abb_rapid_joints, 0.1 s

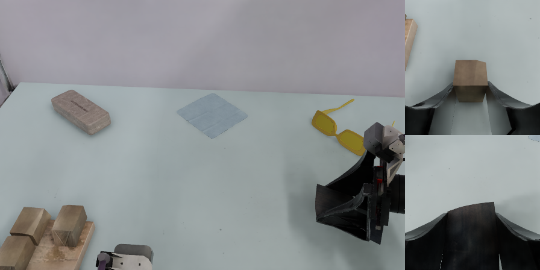R joints -6 95 42 4 -69 -46, 337 -189 96, 32 91 -27, 94 -34 -1, 61. L joints -79 87 25 -1 -66 -59, 187 107 45, 93 1 -35, 0 -100 -3, 38. Camera -34 7 565, 75 3 -67, 5 -100 1
T_ROB_R: MoveAbsJ [-6.2,95.3,42.2,3.7,-69.3,-46.3], vmax, fine, tool0;
T_ROB_R: g_MoveTo 60.6;
T_ROB_L: MoveAbsJ [-78.8,87.0,24.9,-1.4,-66.3,-59.3], vmax, fine, tool0;
T_ROB_L: g_MoveTo 38.2;

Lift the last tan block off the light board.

T_ROB_R: g_MoveTo 42.9;
T_ROB_L: MoveAbsJ [-78.7,86.6,24.6,-0.5,-66.6,-59.4], vmax, fine, tool0;
T_ROB_L: g_MoveTo 0.0;
